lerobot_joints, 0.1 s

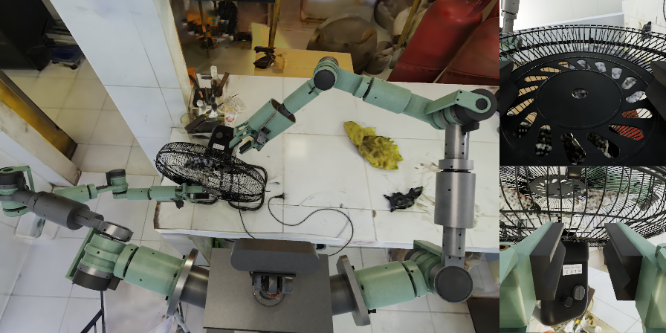R joints 28 72 1 -72 140 61 -111, 367 101 473, -16 65 -74, 8 76 65, 27. L joints -101 -19 -43 116 -14 50 -123, 290 220 265, 3 -99 11, 14 -11 -98, 75. Camera -114 37 1235, 47 3 -88, 6 -100 0
{"right_j1.pos": 28.0, "right_j2.pos": 72.2, "right_j3.pos": 0.9, "right_j4.pos": -71.6, "right_j5.pos": 140.0, "right_j6.pos": 61.0, "right_j7.pos": -111.1, "right_grip.pos": 35, "left_j1.pos": -101.0, "left_j2.pos": -18.8, "left_j3.pos": -42.9, "left_j4.pos": 116.0, "left_j5.pos": -13.8, "left_j6.pos": 49.5, "left_j7.pos": -123.4, "left_grip.pos": 100}

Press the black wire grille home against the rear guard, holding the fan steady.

{"right_j1.pos": 24.5, "right_j2.pos": 73.1, "right_j3.pos": 2.3, "right_j4.pos": -68.4, "right_j5.pos": 141.2, "right_j6.pos": 62.2, "right_j7.pos": -115.3, "right_grip.pos": 37, "left_j1.pos": -101.4, "left_j2.pos": -18.6, "left_j3.pos": -42.2, "left_j4.pos": 116.1, "left_j5.pos": -14.4, "left_j6.pos": 49.3, "left_j7.pos": -122.9, "left_grip.pos": 100}
